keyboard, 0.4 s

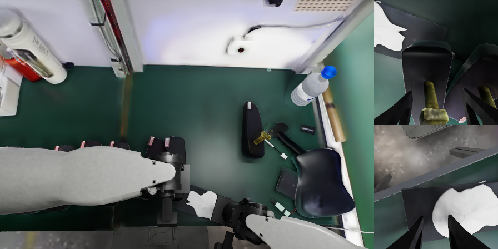R 122 694 -39, -16 98 6, -93 -18 32, 29. L -30 616 39, -2 100 0, -100 -2 -2, 58. Camera 713, 3 95 31, 100 -3 0

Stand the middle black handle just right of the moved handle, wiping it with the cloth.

R> d5 r7 s1 z2 L> a2 r7 w2
